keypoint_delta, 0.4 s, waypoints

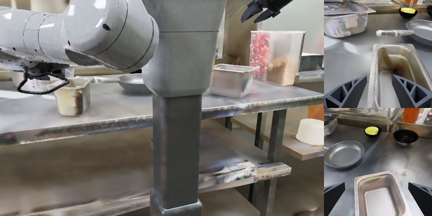R 327 -14 1034, -56 57 60, 75 3 66, 89. L -328 151 811, 0 50 87, 100 -8 4, 47. Camera 575, 0 29 96, 100 0 0

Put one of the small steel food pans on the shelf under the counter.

R500500500503500503497500497 L494533518496501500508500501
